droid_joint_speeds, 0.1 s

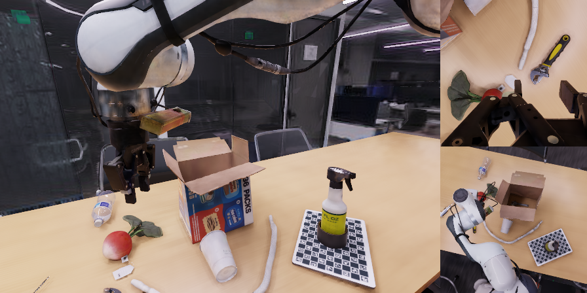R joints 23 26 21 -88 -10 113 -9, 521 440 281, -1 0 -100, -81 59 1, 50. Camera 70 440 512, 88 -38 -30, -40 -92 -2

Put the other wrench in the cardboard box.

[0.14, 0.14, -0.08, -0.12, -0.03, 0.25, 0.46, 0.44]
